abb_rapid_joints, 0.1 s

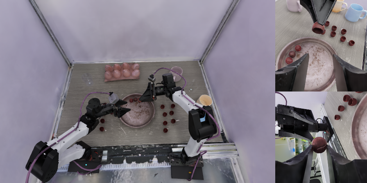R joints 19 104 71 -10 -70 36, 307 -21 209, -8 97 -22, 22 -20 -95, 28. L joints -27 62 27 28 37 -2, 256 65 211, 45 -89 -11, -88 -46 12, 49. Camera -105 -13 1002, 50 2 -86, 5 -100 0
T_ROB_R: MoveAbsJ [18.9,103.6,70.5,-10.2,-70.5,36.3], vmax, fine, tool0;
T_ROB_R: g_MoveTo 28.3;
T_ROB_L: MoveAbsJ [-27.0,61.9,26.9,27.6,36.7,-2.0], vmax, fine, tool0;
T_ROB_L: g_MoveTo 49.1;

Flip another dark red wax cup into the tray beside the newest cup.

T_ROB_R: MoveAbsJ [18.4,112.4,89.4,-48.8,-58.7,3.3], vmax, fine, tool0;
T_ROB_R: g_MoveTo 23.1;
T_ROB_L: MoveAbsJ [-24.4,61.2,34.3,1.5,31.6,2.9], vmax, fine, tool0;
T_ROB_L: g_MoveTo 48.7;
